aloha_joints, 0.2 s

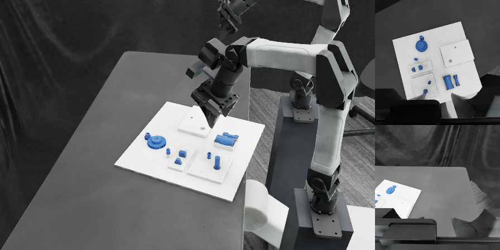R joints -28 75 76 -47 -22 -19, 318 -360 228, 74 4 -67, 2 -100 -4, 74. L joints -31 96 85 -56 0 0, 302 66 144, 34 -20 -92, -52 -86 0, 70. Camera 287 999 829, 9 -79 -61, -99 -12 0
[-0.548, 1.672, 1.480, -0.974, -0.002, -0.002, 0.95, -0.487, 1.316, 1.326, -0.815, -0.391, -0.334, 1.00]

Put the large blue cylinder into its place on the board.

[-0.549, 1.667, 1.472, -0.974, -0.002, 0.000, 0.97, -0.487, 1.316, 1.326, -0.815, -0.391, -0.334, 1.00]
